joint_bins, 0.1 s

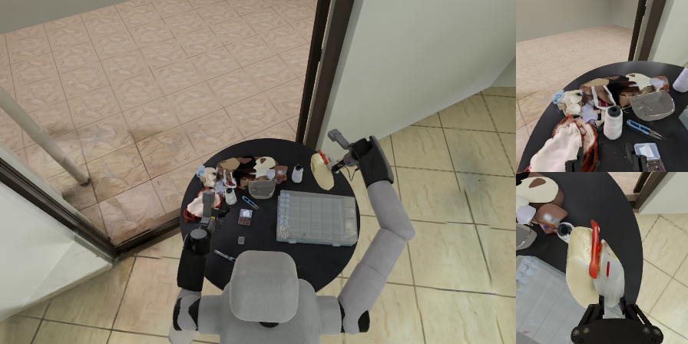R joints 104 36 -115 -47 69 61 42, 620 -316 207, 27 12 -95, 44 -90 1, 23. L joints 7 16 3 -126 -23 59 7, 474 214 128, 82 -12 -55, -14 -99 1, 70. Camera -106 22 1327, 53 1 -85, 1 -100 -1

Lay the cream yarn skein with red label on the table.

122 121 122 139 141 123 122 0 128 128 128 128 128 128 128 255
